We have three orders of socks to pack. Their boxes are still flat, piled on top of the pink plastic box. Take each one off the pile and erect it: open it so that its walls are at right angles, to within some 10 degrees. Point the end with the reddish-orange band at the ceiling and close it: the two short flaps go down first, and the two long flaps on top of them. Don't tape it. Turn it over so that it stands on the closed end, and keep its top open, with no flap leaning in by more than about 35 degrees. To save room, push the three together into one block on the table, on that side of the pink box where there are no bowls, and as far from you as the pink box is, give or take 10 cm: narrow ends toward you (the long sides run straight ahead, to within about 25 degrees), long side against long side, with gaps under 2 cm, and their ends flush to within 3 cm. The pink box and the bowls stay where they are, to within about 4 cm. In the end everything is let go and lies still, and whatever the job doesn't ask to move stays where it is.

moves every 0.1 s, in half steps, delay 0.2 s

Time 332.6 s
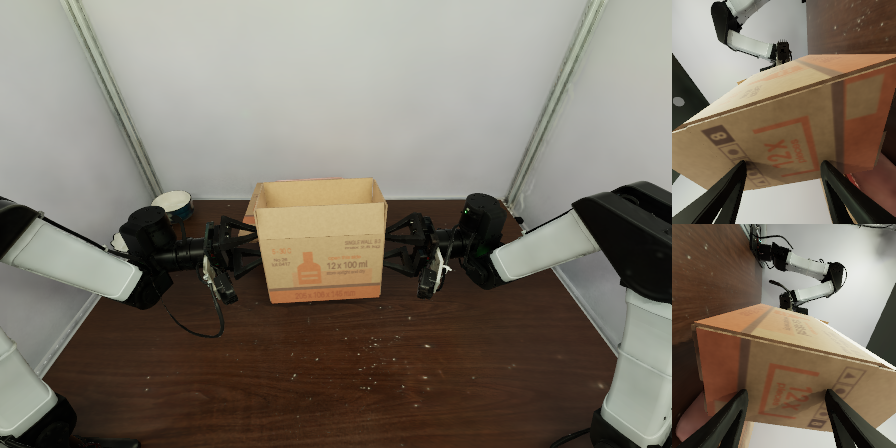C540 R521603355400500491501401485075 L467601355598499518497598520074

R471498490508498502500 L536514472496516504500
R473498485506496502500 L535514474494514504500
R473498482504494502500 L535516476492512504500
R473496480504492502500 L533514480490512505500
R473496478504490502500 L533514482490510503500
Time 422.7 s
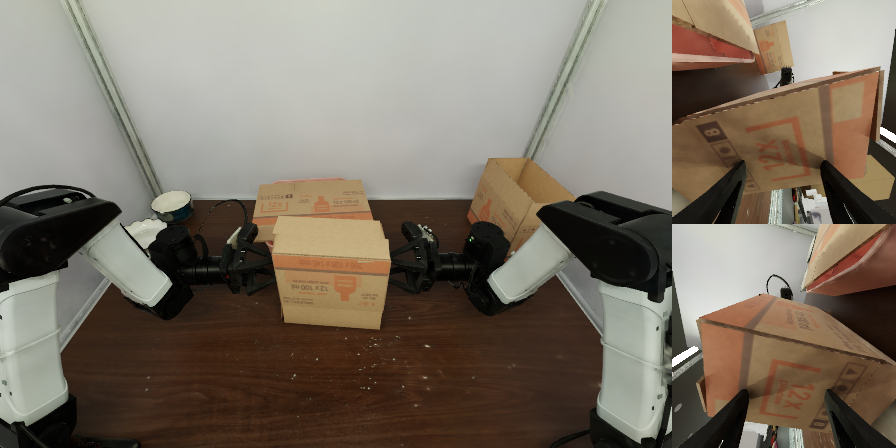C540 R524615353400501499500597525074 L471617355600499507501403476074

R468522498492500498500 L529518480494510502500
R468522498492500498500 L529518480494512502500
R468522496492500498500 L529518478494512502500
R470522496492500498500 L529518478494512502500
R470522496492500498500 L529518478494512502500
R473492489492500498500 L532488472494512502500
R477462481492500498500 L538458464494512502500
R480432473492500498500 L542430458494512502500
R484410467494500498500 L543408449498512500500
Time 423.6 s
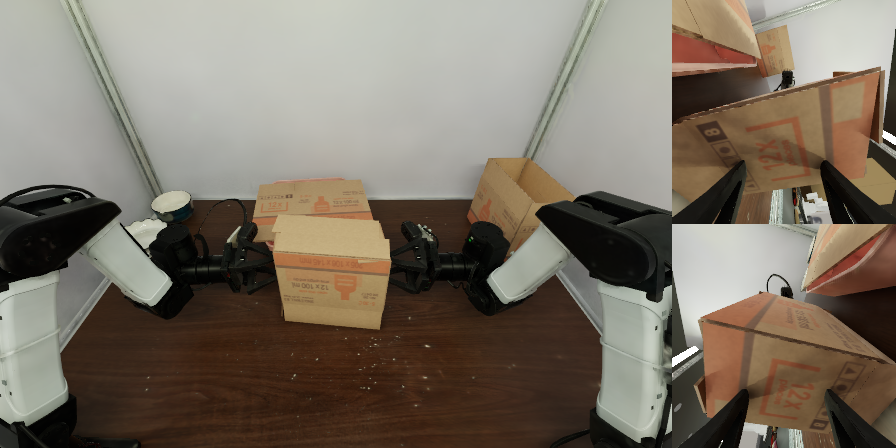C540 R524615353400501499500597525074 L471616355600500508502403476074

R482444469530500498500 L543440451536512502500
R479490475566500496500 L540484462570512506500
R477524481600500496500 L536516468603512510500
R475532483618500497500 L536526470621510511500
R475528483630498499500 L536522470633512513500
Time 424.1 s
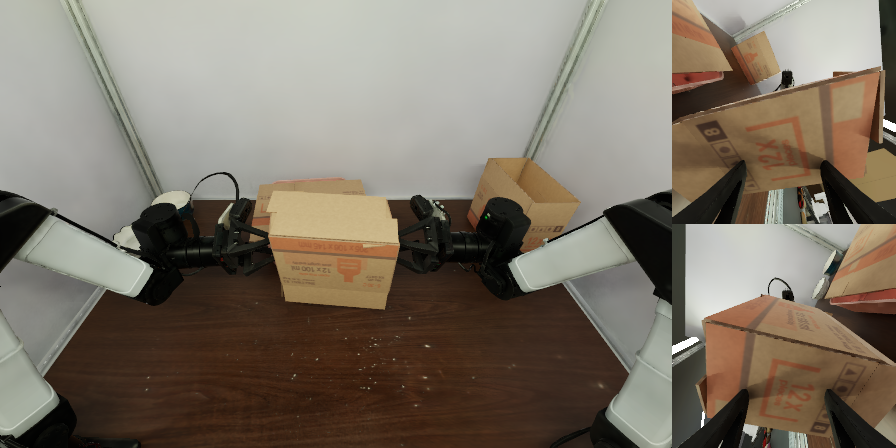C540 R525600352400499500500589545074 L473601353600498509502410456074

R473526483636498498500 L536520470639512510500
R471524486640500500500 L536520470641512512500
R471522486642500500500 L536518470643512510500
R471520488644500500500 L534518472645510510500
R471520488644502502500 L535516474645508510500
